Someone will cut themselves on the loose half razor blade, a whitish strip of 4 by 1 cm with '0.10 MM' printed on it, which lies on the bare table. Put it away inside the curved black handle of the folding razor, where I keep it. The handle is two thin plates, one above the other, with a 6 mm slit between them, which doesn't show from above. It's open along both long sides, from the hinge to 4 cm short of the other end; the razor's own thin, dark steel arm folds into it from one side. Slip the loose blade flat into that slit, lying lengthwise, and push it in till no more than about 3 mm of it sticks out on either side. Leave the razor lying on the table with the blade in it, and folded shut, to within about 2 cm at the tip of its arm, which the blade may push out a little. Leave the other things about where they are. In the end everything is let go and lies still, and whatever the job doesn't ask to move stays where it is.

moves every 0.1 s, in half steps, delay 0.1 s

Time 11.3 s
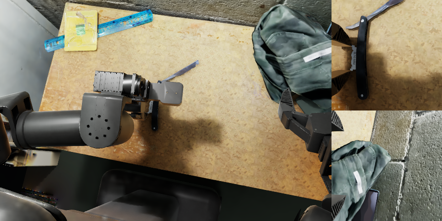C578 R552660291495556582600499507094e527649171 L459714290502600499489500401041e391648262

L514500499
L514500499
L508500500
hold
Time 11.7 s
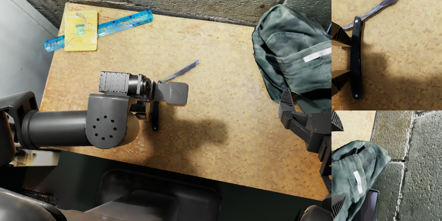C578 R552660291495556582600499507094e527649171 L462714290502600500489500401041e393649263

hold
hold
L500500500500500500514
L500500500500500500509
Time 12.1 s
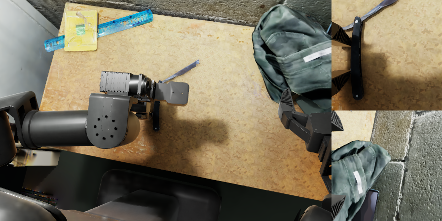C578 R552660291495556582600499507094e527649171 L462714290502600500489500401043e393649263

L500500500500500500506
hold
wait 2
L494498499500498502500
L490498500
